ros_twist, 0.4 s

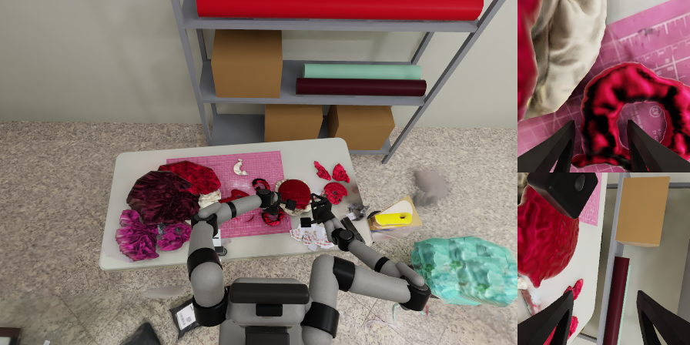R 439 -204 156, 85 41 -33, 30 13 94, 53. L 449 -44 12, -4 -16 -99, -97 23 0, 43. Camera -91 24 1344, 49 1 -87, 2 -100 0

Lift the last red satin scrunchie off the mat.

right_twist: {linear: {x: 0.000, y: 0.000, z: 0.001}, angular: {x: 0.00, y: 0.00, z: 0.00}}
right_gripper: {position: 0.054}
left_twist: {linear: {x: -0.003, y: -0.003, z: -0.004}, angular: {x: 0.00, y: 0.00, z: 0.00}}
left_gripper: {position: 0.041}
